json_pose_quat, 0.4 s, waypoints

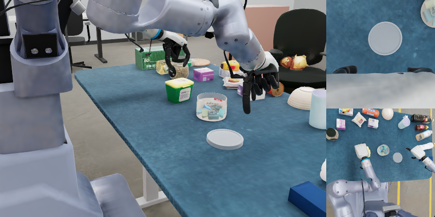R 467 -272 126, -16 17 -97, 72 70 0, 87, tips -24 78 134, -36 152 141, -32 79 89, -45 82 71, -59 81 57. L 452 143 126, 9 -28 -95, 96 27 1, 52, tips -2 89 127, 14 133 146, 18 81 91, 33 83 75, 50 82 65. Camera -15 -868 413, 35 86 -38, 93 -38 0
{"right": {"position": [0.467, -0.272, 0.126], "rotation": [0.109, -0.386, -0.915, -0.046], "gripper": 0.087, "thumb": [-0.024, 0.078, 0.134], "index": [-0.036, 0.152, 0.141], "middle": [-0.032, 0.079, 0.089], "ring": [-0.045, 0.082, 0.071], "little": [-0.059, 0.081, 0.057]}, "left": {"position": [0.452, 0.143, 0.126], "rotation": [0.123, 0.599, 0.787, -0.087], "gripper": 0.052, "thumb": [-0.002, 0.089, 0.127], "index": [0.014, 0.133, 0.146], "middle": [0.018, 0.081, 0.091], "ring": [0.033, 0.083, 0.075], "little": [0.050, 0.082, 0.065]}}

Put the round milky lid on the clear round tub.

{"right": {"position": [0.441, -0.238, 0.090], "rotation": [0.161, -0.359, -0.918, -0.055], "gripper": 0.100, "thumb": [-0.025, 0.075, 0.136], "index": [-0.035, 0.156, 0.141]}, "left": {"position": [0.452, 0.202, 0.134], "rotation": [0.123, 0.605, 0.781, -0.090], "gripper": 0.057, "index": [0.014, 0.134, 0.146]}}
